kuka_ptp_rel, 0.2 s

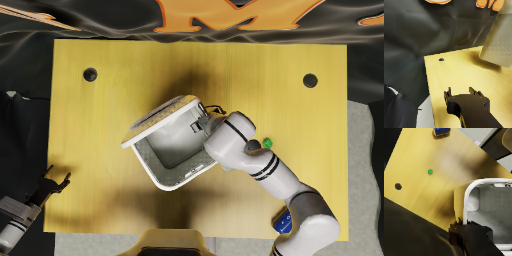R joints -81 -66 41 -58 -73 -90 12, 423 -86 330, 17 13 -98, -57 82 1, 12. L joints 15 -112 24 80 106 100 -92, 232 424 112, 75 -31 -59, -39 -92 -1, 64. Camera 351 -59 1134, 5 0 -100, 2 -100 0

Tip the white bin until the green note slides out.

R: PTP_REL {A1 -1.30, A2 -0.16, A3 -0.29, A4 -1.98, A5 -0.52, A6 1.44, A7 0.95}
R: GRIP(0.0)
